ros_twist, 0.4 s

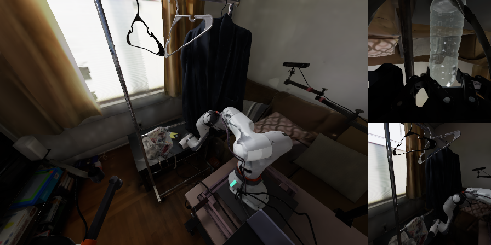R 625 -250 136, 23 -97 -10, 97 23 -1, 60. Camera -107 489 1069, 65 -44 -62, -56 -83 0

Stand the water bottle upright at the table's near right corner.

twist: {linear: {x: -0.001, y: 0.002, z: -0.004}, angular: {x: 0.01, y: 0.01, z: 0.00}}
gripper: {position: 0.083}
